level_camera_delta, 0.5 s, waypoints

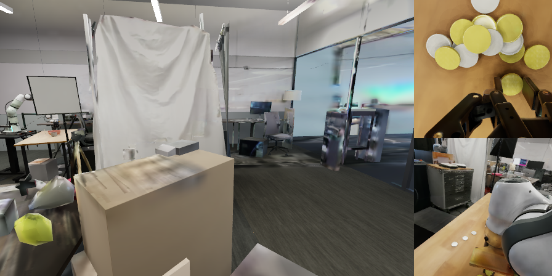R -2641 601 3483, 0 100 -1, 82 0 57, 27. Camera 615, 0 20 98, 100 0 0

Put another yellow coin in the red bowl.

R499428488500429500473
